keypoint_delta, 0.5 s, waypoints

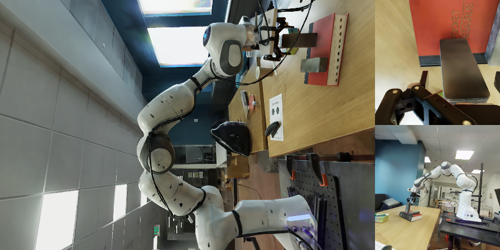R 712 357 -508, 29 95 -12, 49 -4 87, 88. Camera 499, 97 -5 -25, 5 100 0

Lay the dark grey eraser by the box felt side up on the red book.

R464530522586441457572448447
